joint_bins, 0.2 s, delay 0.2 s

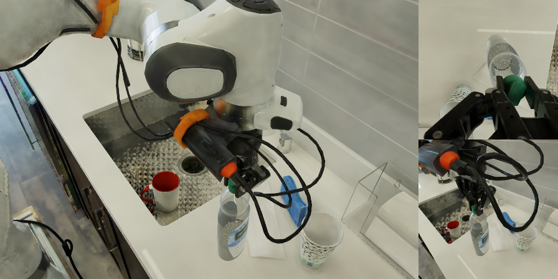R joints -16 -17 -16 -124 -4 107 -25, 386 -264 282, 0 1 -100, 6 100 1, 29. Camera 79 -567 798, 46 57 -68, 78 -63 0

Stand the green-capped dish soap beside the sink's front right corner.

129 115 134 113 127 131 136 1
